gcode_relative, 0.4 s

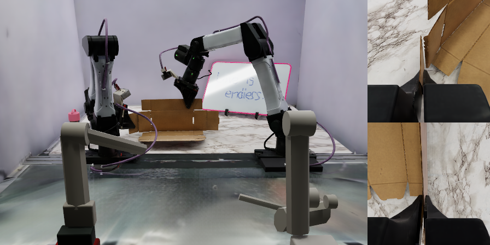R 272 28 132, 0 41 -91, 100 0 0, 2. L 249 255 51, 63 -74 -23, -76 -64 -1, 1. Camera -1078 50 461, 96 -1 -29, -1 -100 0

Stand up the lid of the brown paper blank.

T1 G91 G1 X-0.1 Y1.0 Z-0.3 A0.0 B0.0 C0.0 S0.0
T2 G91 G1 X0.2 Y0.1 Z-0.5 A-0.4 B0.1 C-0.1 S0.0
